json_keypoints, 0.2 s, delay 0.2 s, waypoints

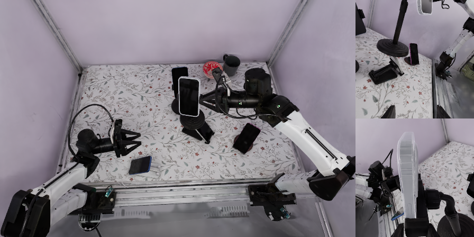R 275 -78 367, 24 91 -34, 81 -38 -44, 25. L 202 174 205, 16 -99 -4, -91 -17 39, 47. Camera -107 32 971, 46 -3 -89, -4 -100 1
{"right": {"points": [246.3, -187.6, 407.7, 256.9, -69.8, 377.4, 293.5, -86.8, 357.4]}, "left": {"points": [182.5, 292.1, 209.8, 171.7, 168.2, 218.0, 232.5, 179.4, 191.7]}}

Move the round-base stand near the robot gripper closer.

{"right": {"points": [234.1, -135.7, 417.2, 238.5, -17.7, 393.4, 256.8, -21.5, 386.3]}, "left": {"points": [182.1, 292.0, 210.0, 171.6, 168.1, 218.0, 232.7, 179.6, 191.7]}}
